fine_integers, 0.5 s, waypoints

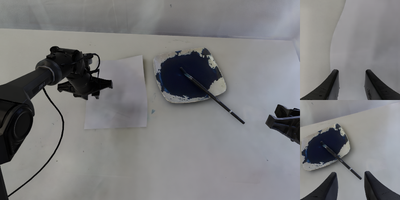R 273 -285 259, 83 8 -55, -4 -98 -22, 31. L 437 215 49, 18 -4 -98, 9 -99 6, 29. Camera -5 0 711, 55 3 -84, 5 -100 0
27251,-28483,25912,-26205,2097,-13840,3091,43737,21462,4946,30729,1434,2832,2914

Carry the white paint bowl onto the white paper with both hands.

40724,-26841,26469,-26232,1353,-10343,2980,48218,14419,5653,28529,2620,3909,2974
